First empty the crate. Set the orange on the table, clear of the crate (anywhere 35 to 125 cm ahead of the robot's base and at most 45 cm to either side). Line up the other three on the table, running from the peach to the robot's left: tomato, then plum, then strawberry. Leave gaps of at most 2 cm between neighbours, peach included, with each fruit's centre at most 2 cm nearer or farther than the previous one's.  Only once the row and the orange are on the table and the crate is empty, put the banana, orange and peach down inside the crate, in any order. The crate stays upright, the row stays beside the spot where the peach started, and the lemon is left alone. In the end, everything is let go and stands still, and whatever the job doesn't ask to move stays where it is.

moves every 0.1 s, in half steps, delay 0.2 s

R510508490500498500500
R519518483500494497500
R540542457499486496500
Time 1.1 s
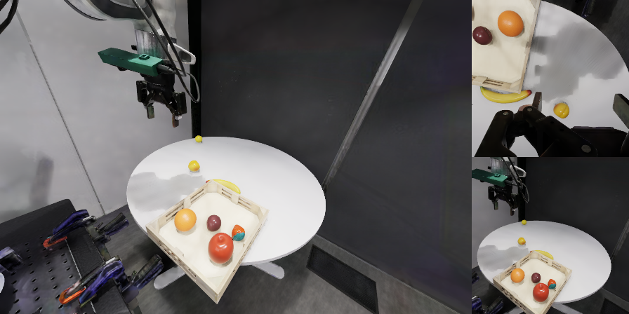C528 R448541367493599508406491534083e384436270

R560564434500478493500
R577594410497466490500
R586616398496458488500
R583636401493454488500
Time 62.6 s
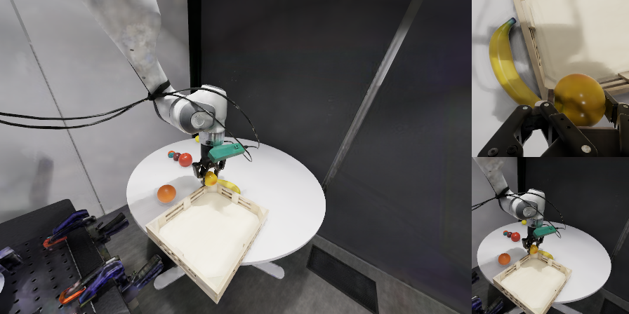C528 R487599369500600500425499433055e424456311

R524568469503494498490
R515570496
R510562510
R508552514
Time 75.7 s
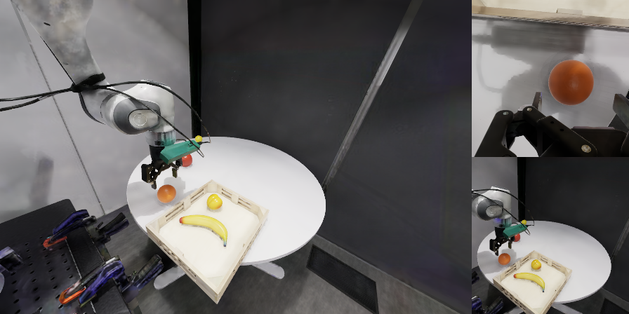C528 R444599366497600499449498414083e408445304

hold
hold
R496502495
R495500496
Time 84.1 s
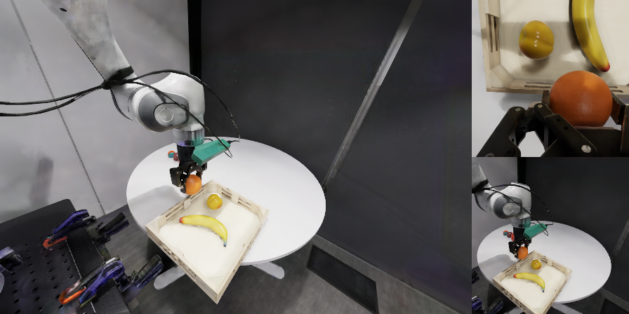C528 R474592355502600499447500415066e414445298

R665546469502498506490
R660558472
R656568476
R627580485502496503490
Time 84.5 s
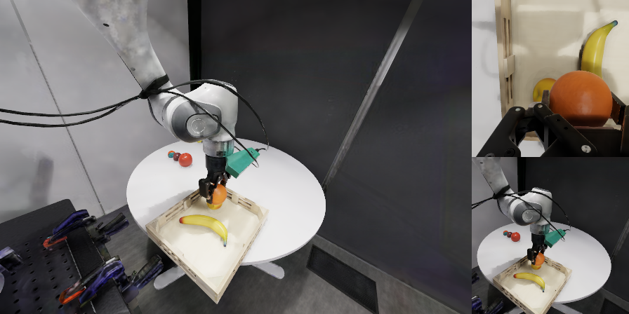C528 R500594346502600499447500415066e427451298

R599590494
R564588504
R541580511
R528564514
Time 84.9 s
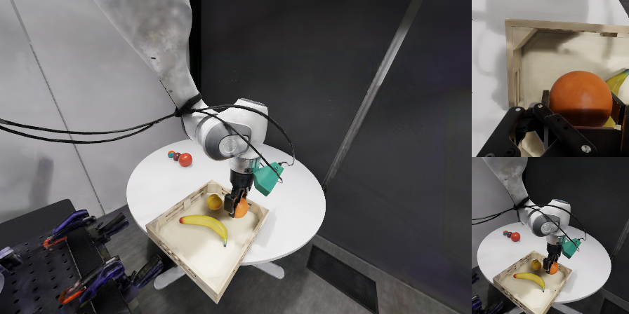C528 R515604342501600499447499415066e437460299

R524552512
R519542508
R514536505504498499490
R512528503
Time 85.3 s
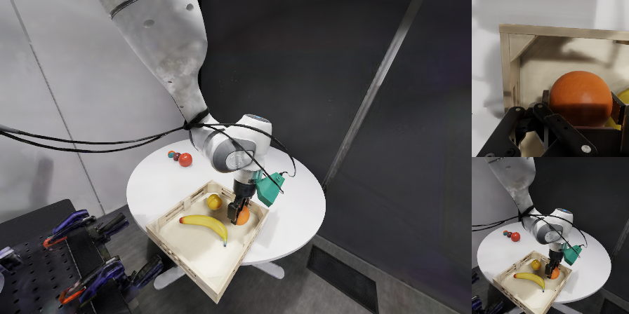C528 R516610343499600499447498415066e442465301

R514522505
R516518505
R516516505
R516516505
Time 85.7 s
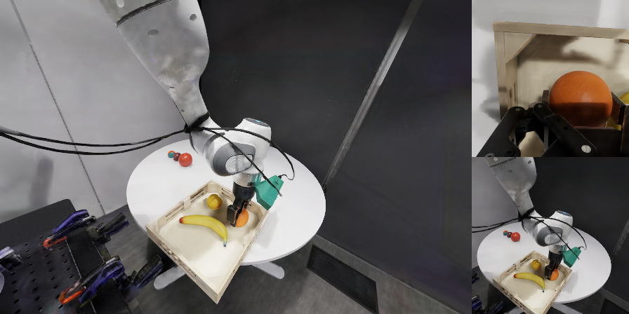C528 R515612343498600498447498415066e443466301

R514516505
R510512503
R505510504
R501510502
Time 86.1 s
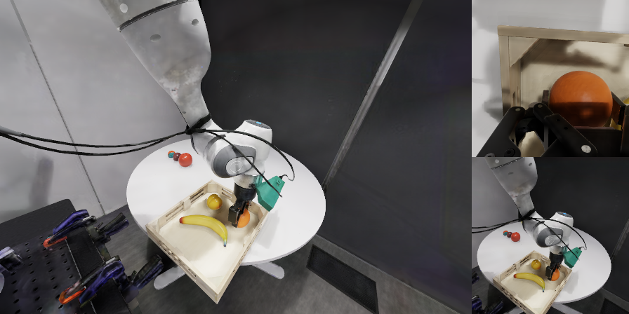C528 R517613343499600500448500415066e444467301

R501510502
R500510500
R500508500500500500517
R500508500500500500517
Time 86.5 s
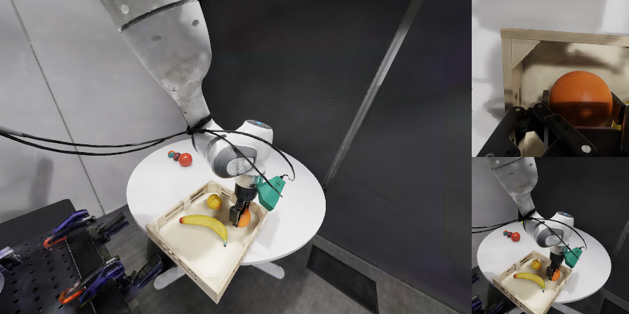C528 R517613343499600500448500415066e444467302

R500508500500500500517
R498504501500500500513
R496486498498500501500
R493468498497500502500
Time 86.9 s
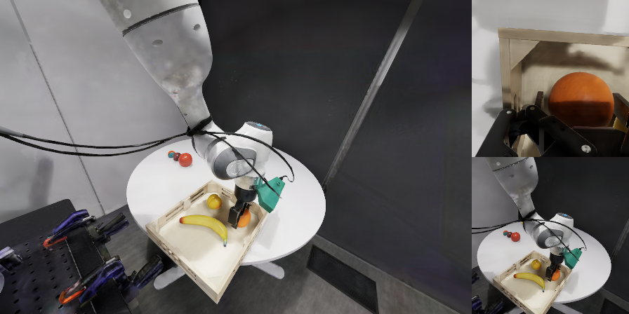C528 R517615343499600500448500415083e444468302

R493432498
R489400496
R485368494
R481346492
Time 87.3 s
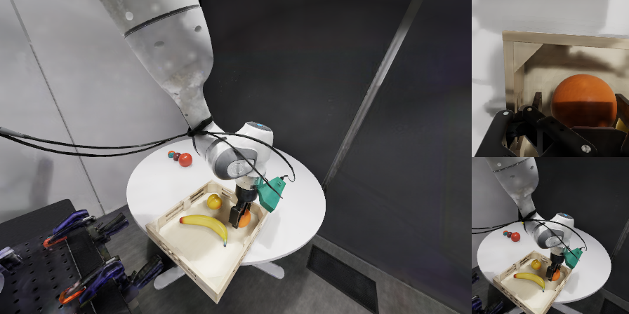C528 R519612344500600501448501415083e443466301

R474350492496500505500
R469364489498500507500
R467392490498500504500
R470416490
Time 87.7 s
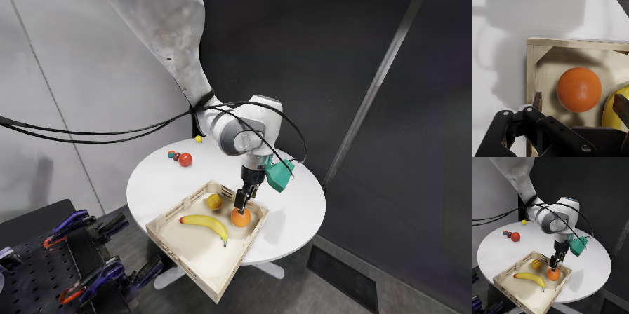C528 R521593345501600500448501415083e437459299

R469446489
R467466487
R466478486
R466484486
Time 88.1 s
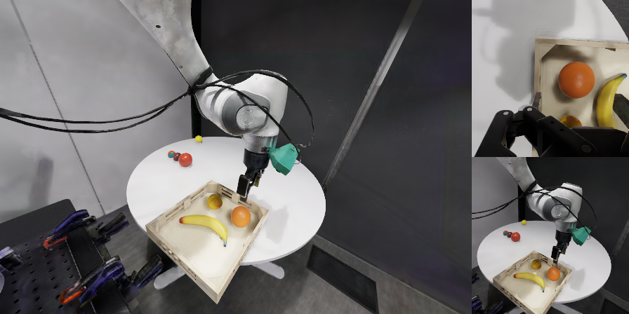C528 R521585345502600501448502415083e433455297

R473482488
R483484491
R491488495
R498494497
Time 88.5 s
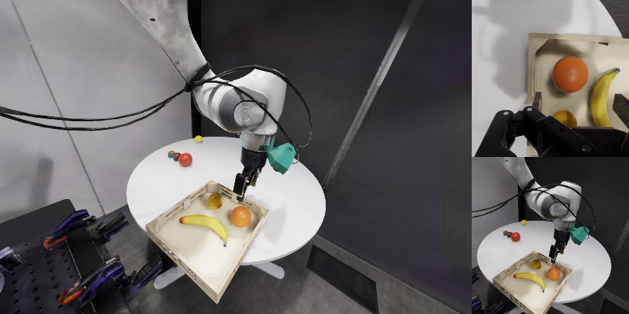C528 R518584344499600500448499415083e431454296

hold
R504504502
R505506504
R505506504
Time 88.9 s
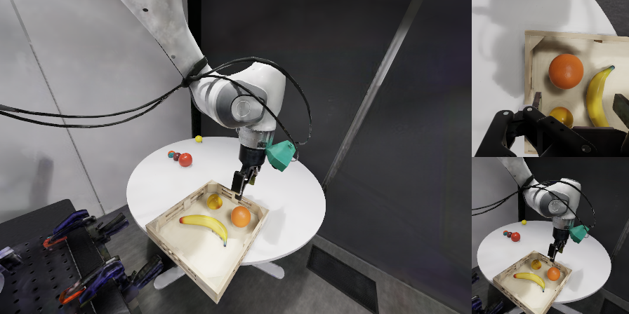C528 R517582343499600499448499415083e430452295

R505506504
R505506504
R505506504
R505506504
R505504504
R505504504
R506502505
R506500505
R505500504
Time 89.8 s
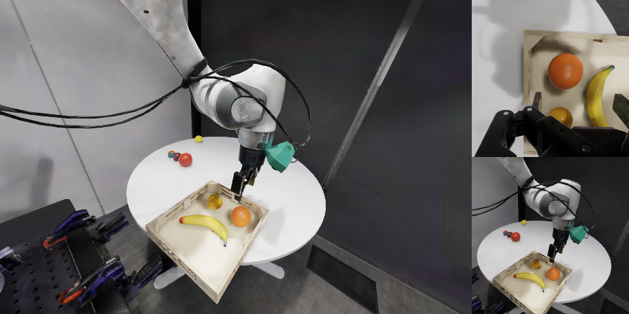C528 R517583343499600499448499415083e430452295

R504500502
hold
hold
hold
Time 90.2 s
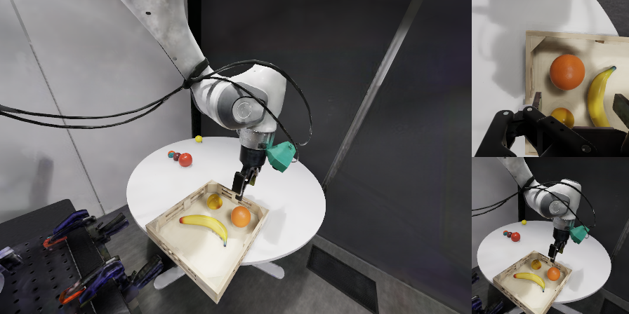C528 R517583343499600500448499415083e430453296

hold
hold
hold
hold
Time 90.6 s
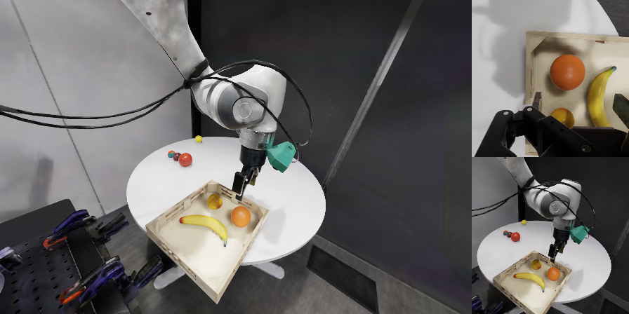C528 R517583343499600500448499415083e431453296

hold
hold
hold
hold
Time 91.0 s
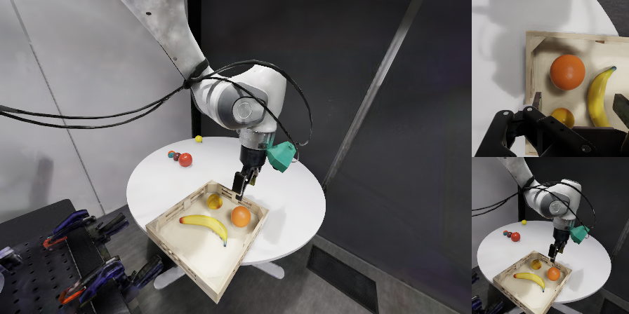C528 R517583343499600500448499415083e431453296

hold
hold
hold
hold
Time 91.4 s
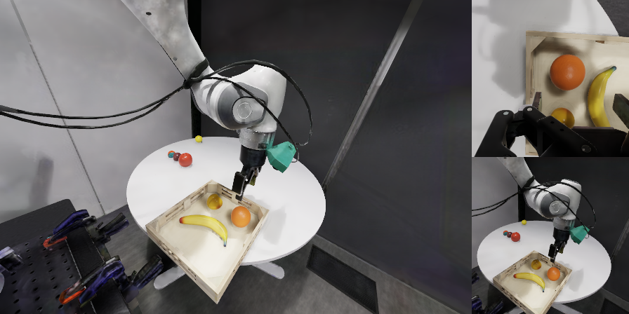C528 R517583343499600500448499415083e431453296

done
